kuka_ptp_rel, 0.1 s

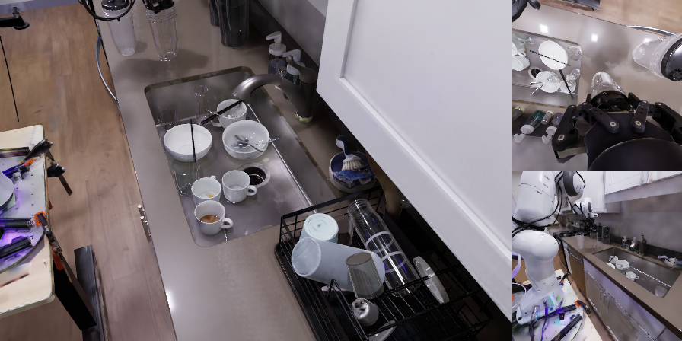R joints 25 26 15 -89 -13 122 33, 583 423 220, 15 3 -99, -21 98 0, 86. Camera 404 -938 805, 26 65 -72, 93 -38 0

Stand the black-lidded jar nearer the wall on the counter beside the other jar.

PTP_REL {A1 0.71, A2 1.20, A3 -0.01, A4 1.81, A5 -0.20, A6 -0.63, A7 0.20}
GRIP(45.6)
